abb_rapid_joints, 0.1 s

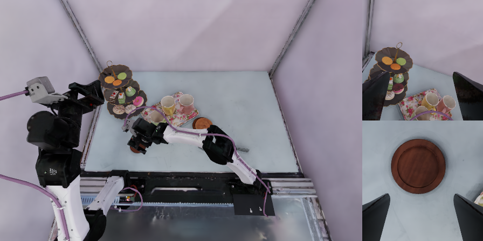R joints 69 132 108 -25 -1 -1, 213 234 63, 22 62 -75, 94 -34 0, 83. L joints -1 44 90 -40 -8 -19, 197 321 520, 98 13 13, 8 -93 35, 84. Camera -176 9 951, 51 2 -86, 1 -100 -2
T_ROB_R: MoveAbsJ [69.1,131.7,108.0,-25.2,-1.2,-1.3], vmax, fine, tool0;
T_ROB_R: g_MoveTo 83.2;
T_ROB_L: MoveAbsJ [-1.1,43.8,90.4,-39.8,-8.4,-18.8], vmax, fine, tool0;
T_ROB_L: g_MoveTo 83.5;

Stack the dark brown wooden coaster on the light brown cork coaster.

T_ROB_R: MoveAbsJ [69.8,133.5,107.4,-22.9,-0.6,-0.7], vmax, fine, tool0;
T_ROB_R: g_MoveTo 83.6;
T_ROB_L: MoveAbsJ [-0.6,42.8,91.5,-36.0,-10.7,-18.7], vmax, fine, tool0;
T_ROB_L: g_MoveTo 83.8;
